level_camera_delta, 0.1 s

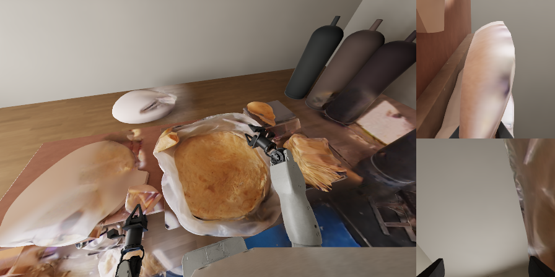R 224 535 504, -50 11 86, -17 96 -21, 61. L -319 676 145, -19 11 98, -2 -99 11, 19. Base. Head -15 50. Camera 773, 0 77 64, 100 0 0

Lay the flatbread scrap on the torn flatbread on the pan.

R475501485504491499501 L521494520500504500481 B500500500
